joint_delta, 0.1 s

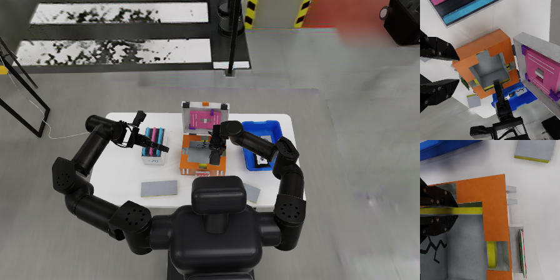R joints -68 -22 82 -74 37 -28 76, 483 -52 91, 12 -2 -99, 14 99 -1, 13. L joints -73 63 -68 -87 86 71 -35, 441 216 228, 2 -70 -71, -48 -63 61, 35. Camera -129 30 1339, 49 -3 -87, -3 -100 2

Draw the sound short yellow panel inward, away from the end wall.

R507518494500496543515487 L500500500500500500500499
